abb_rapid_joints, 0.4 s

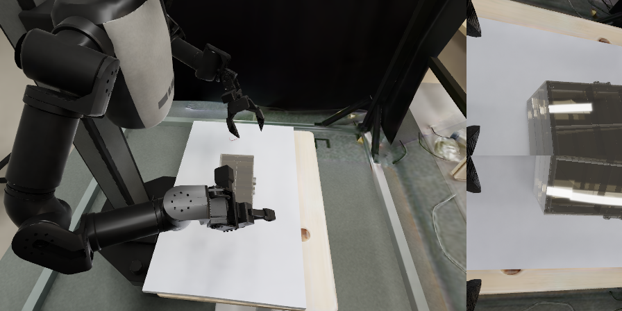R joints 17 -40 14 -116 42 12 46, 374 -213 120, 47 33 -82, 86 3 51, 92. L joints 23 42 -14 -120 -31 17 -44, 329 176 120, 39 -45 -80, -91 -8 -41, 92. Camera 331 -637 908, -6 66 -75, 100 9 0
T_ROB_R: MoveAbsJ [16.8,-40.1,14.3,-115.8,41.8,11.7,46.0], vmax, fine, tool0;
T_ROB_R: g_MoveTo 92.4;
T_ROB_L: MoveAbsJ [23.0,41.6,-13.6,-120.4,-31.5,16.6,-43.6], vmax, fine, tool0;
T_ROB_L: g_MoveTo 92.4;

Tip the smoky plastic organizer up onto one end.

T_ROB_R: MoveAbsJ [13.0,-41.8,19.1,-113.0,45.9,6.6,45.2], vmax, fine, tool0;
T_ROB_L: MoveAbsJ [16.8,42.8,-18.9,-115.7,-34.5,10.8,-44.5], vmax, fine, tool0;
